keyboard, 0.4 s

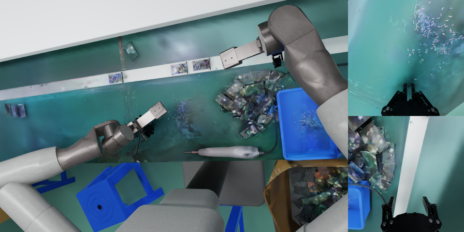R 45 798 113, 0 100 0, -29 -1 96, 70. L -399 886 -149, 0 100 1, 62 0 -79, 9. Camera 895, -32 94 -12, 95 32 0

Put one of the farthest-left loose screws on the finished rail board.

L> x9
